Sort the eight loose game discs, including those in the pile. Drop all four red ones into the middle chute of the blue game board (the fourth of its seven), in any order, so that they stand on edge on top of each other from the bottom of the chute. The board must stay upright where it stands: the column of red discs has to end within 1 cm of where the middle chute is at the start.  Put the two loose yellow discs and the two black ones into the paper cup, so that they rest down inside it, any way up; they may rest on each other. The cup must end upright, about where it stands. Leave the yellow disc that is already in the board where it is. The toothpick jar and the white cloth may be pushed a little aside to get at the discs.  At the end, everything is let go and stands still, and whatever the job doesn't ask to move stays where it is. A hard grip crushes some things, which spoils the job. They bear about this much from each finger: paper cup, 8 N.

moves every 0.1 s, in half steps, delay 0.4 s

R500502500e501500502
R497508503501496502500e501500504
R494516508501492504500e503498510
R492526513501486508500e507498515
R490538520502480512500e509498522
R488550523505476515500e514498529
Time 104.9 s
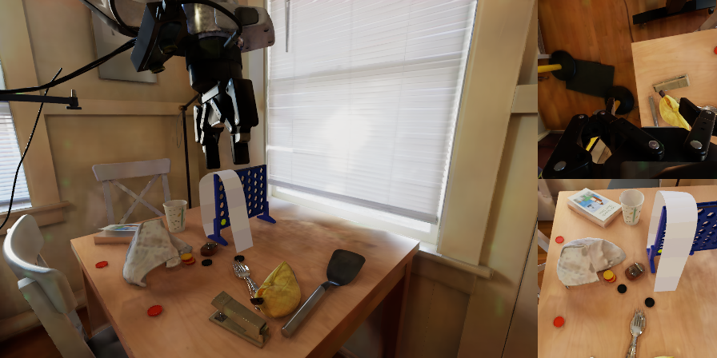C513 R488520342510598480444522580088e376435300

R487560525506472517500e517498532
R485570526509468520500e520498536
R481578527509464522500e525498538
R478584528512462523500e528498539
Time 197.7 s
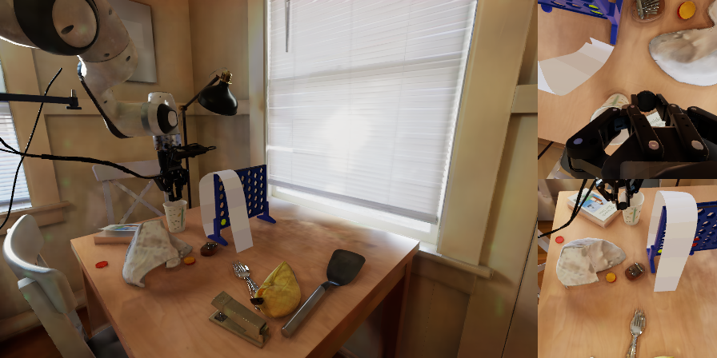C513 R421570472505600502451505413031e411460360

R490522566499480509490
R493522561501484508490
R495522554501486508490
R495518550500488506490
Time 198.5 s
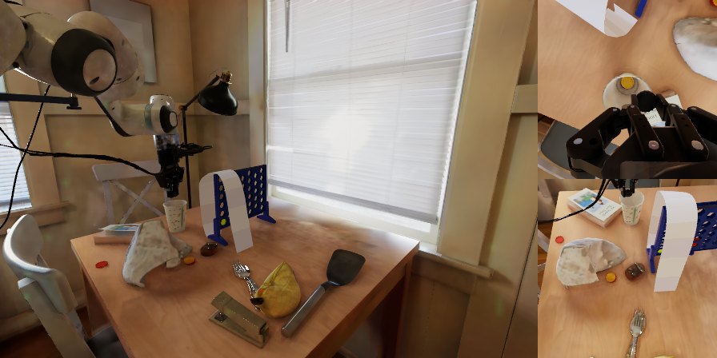C513 R414571486503600500468501405031e410472370

R502512533502492506490
R504512526502494506490
R506510523502496506490
R504508520502496506490
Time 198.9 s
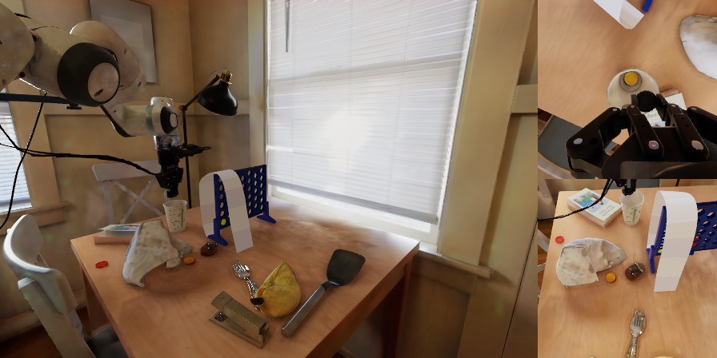C513 R412572489503600499472500404031e409475373

R504508520502496506490
R502506520502498506490
R503504516
R502500512
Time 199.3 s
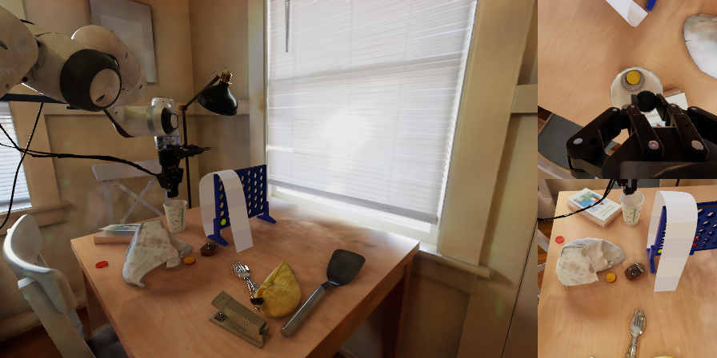C513 R412573490503600499473500404031e409478374

R500496506
R498496501
R497496497
R499496496
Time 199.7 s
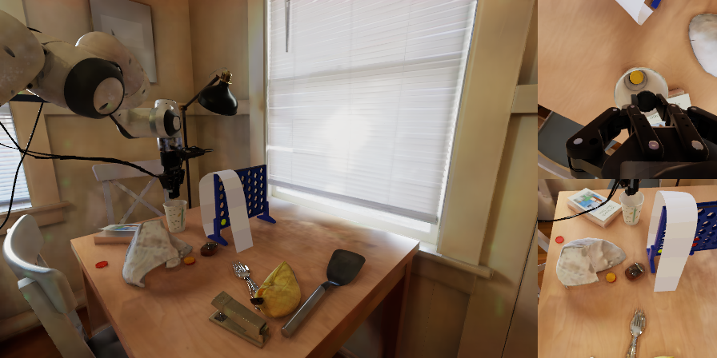C513 R413574492501600499475499403031e409480375

R499498496
R501498496
R501498496
R501498496
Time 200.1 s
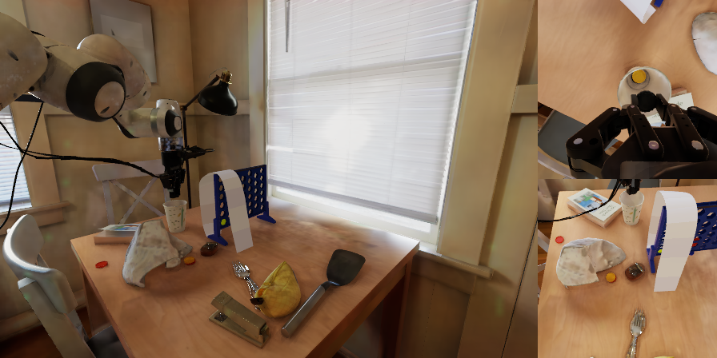C513 R413574493500600500475500403031e409481376

R501498496
R501498496
R501518496
R500536494
R501552496
R501560497
R502558506
R503548510
R504540511506500498490
R504534513508500498490
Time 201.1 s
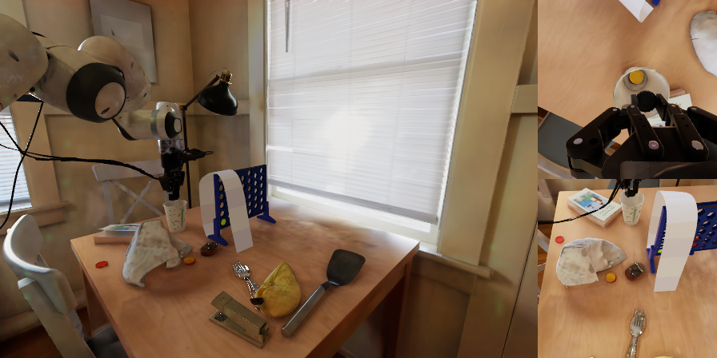C513 R412577492500600498475498403031e410482376

R504532513507500496490
R504532511507500496490
R506528511505500496490
R506526511505500496490
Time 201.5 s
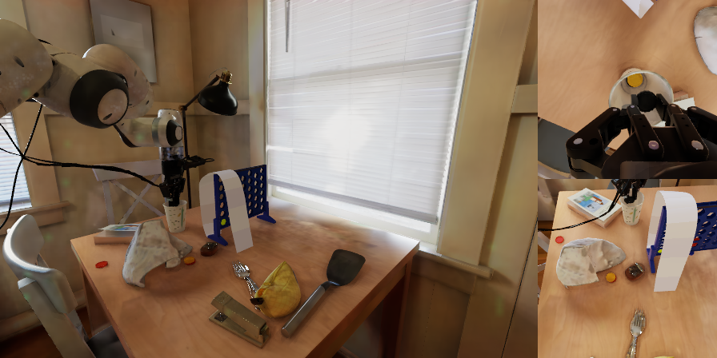C513 R412583491498600497475497403031e410484377

R506526513507500496490
R506522513507500496490
R506520513506500494490
R506516513504500494490
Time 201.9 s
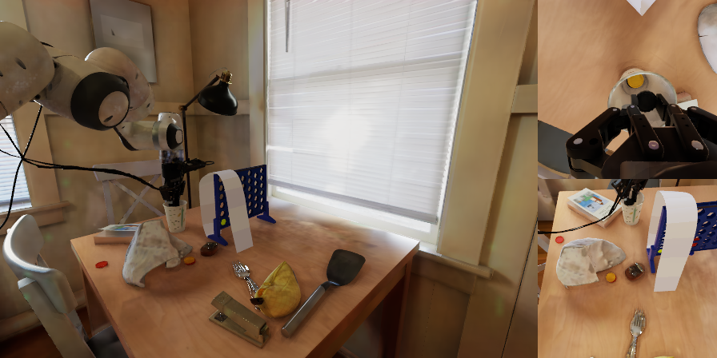C513 R412585491498600497475497403031e410485377

R506514513506500494490
R506514513506500494490
R506514513506500494490
R503512510
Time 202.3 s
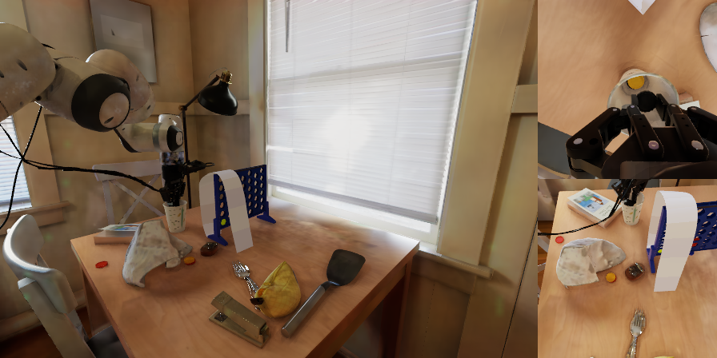C513 R412587491498600497475497403031e411486378

R500508506
R499504503
hold
hold
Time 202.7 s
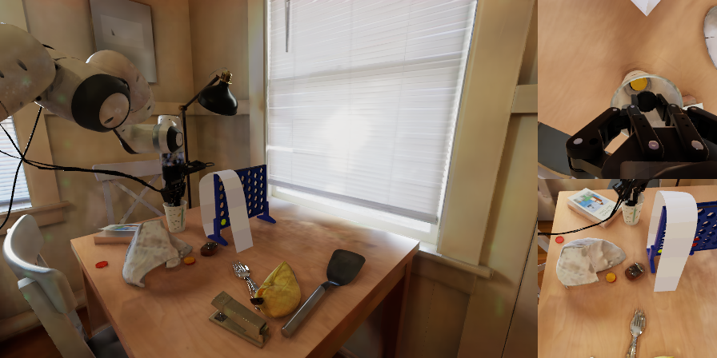C513 R412588492499600499475499403031e410486378

hold
hold
hold
hold
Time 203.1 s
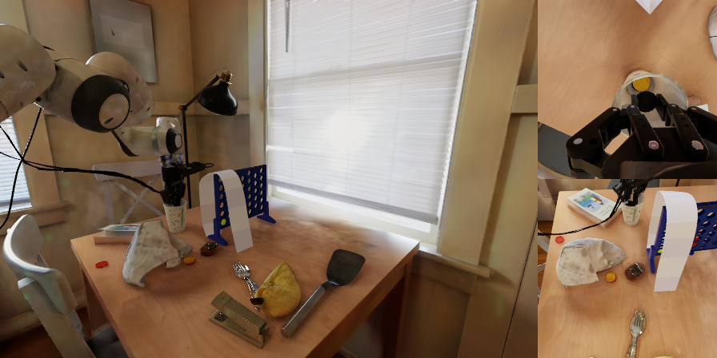C513 R412589493501600500475500403031e410486378

hold
hold
hold
R501498497498500501514
R501498497498500501508
R501498497499500503508
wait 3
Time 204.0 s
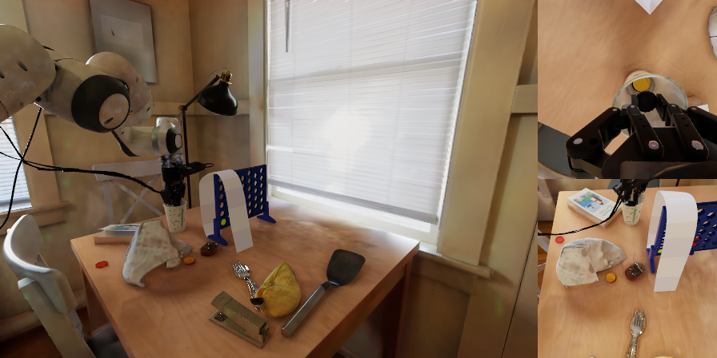C513 R412589493501600500475500403034e410486378

hold
R496498499
R496498499
R496498499
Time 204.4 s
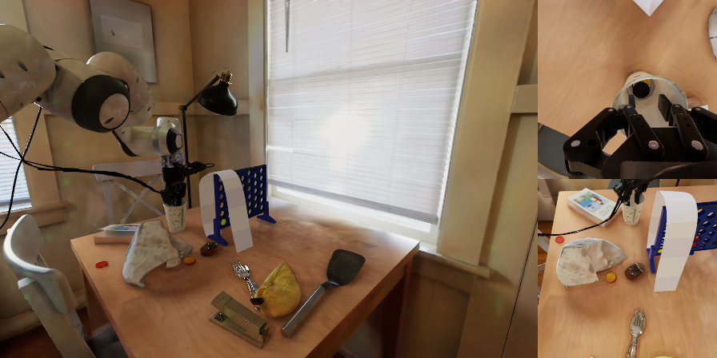C513 R413589493501600500474500403038e410486378

R496456499
R496414499
R503376491501498504500
R511354482502498506500
R524380457504496513506
R535414432504496520506
R540450416505494522500
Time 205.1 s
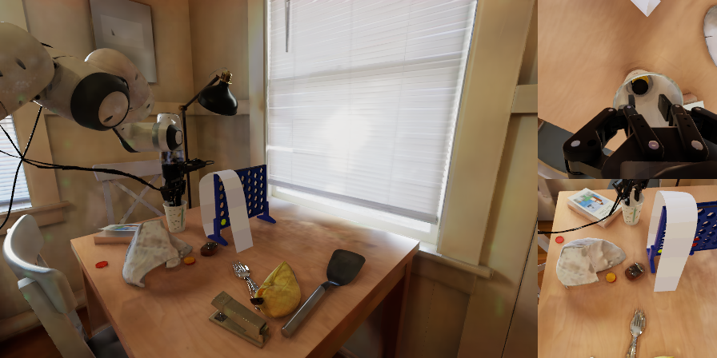C513 R412583493500600500474500403038e410484377

R545480405506494523500
R544496404507494523500
R539504407509496522500
R539512407511496520500
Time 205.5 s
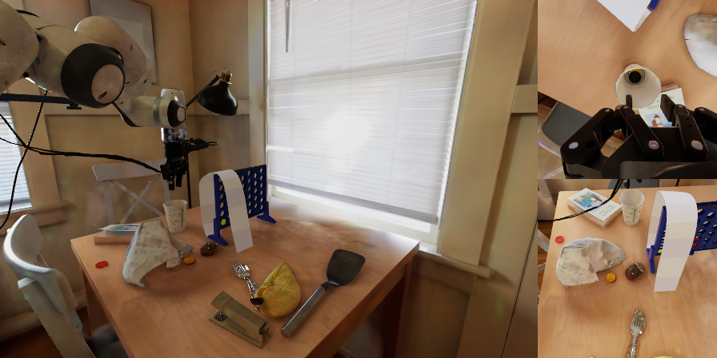C513 R415564489492600502475500403045e413474370

R537516408513496519500
R538518410512496517500
R539524412510496518500
R539530414510496518500
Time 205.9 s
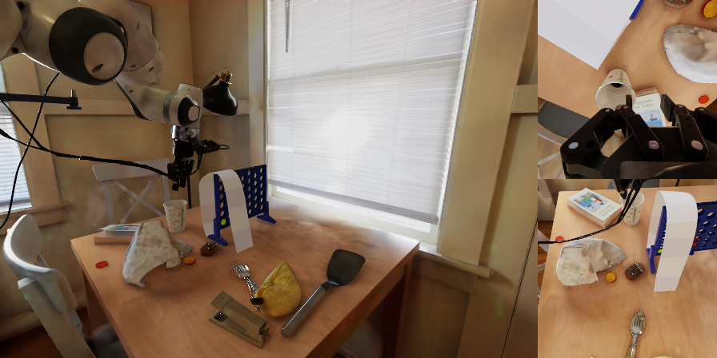C513 R423562476479598503477498403045e421466359

R539532420512498517500
R538538424513498519500
R539542426511496520500
R537544431511496520500
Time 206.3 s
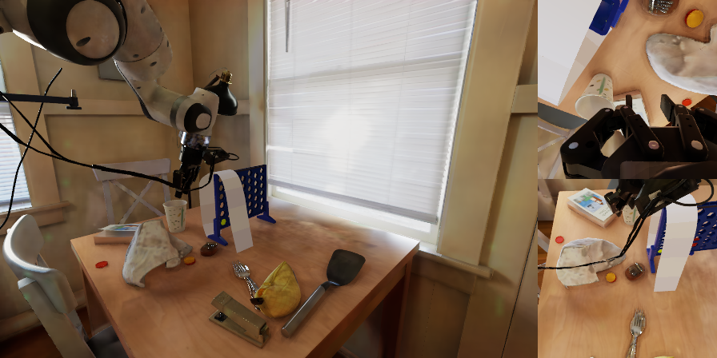C513 R429564465469595505479499402045e427462350

R535550438509496522500
R533556445508496525500
R529562448509494527500
R526568451508494531500
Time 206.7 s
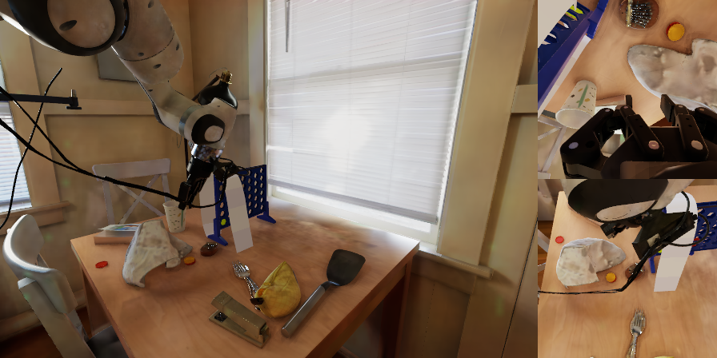C513 R436570450457590507481499402045e433461341

R526572456509494533500
R524570463506494532500
R521556481506496525500
R513550496506498519500
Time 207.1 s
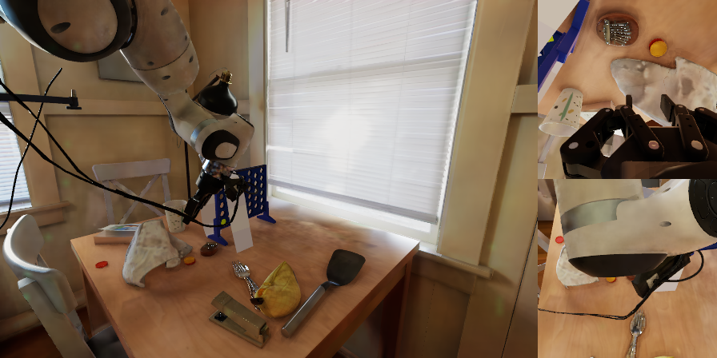C513 R442578440447585508484499401045e439465336

R506546504504498513500
R502544506503498510500
R504540505502498508500
R506536504502498506500
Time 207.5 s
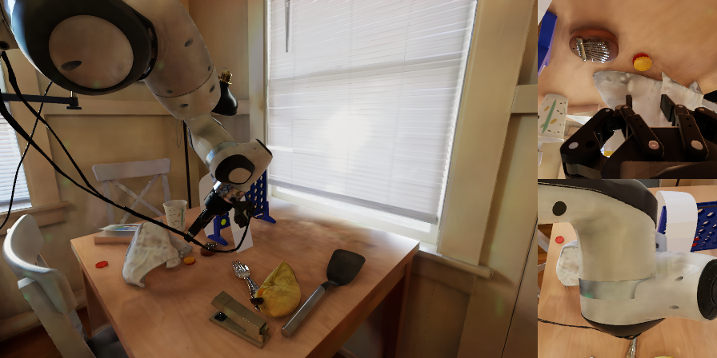C513 R444587432436577508486499401045e447472332

R508534504
R509532503503498503500
R509532503
R510532505503498503500
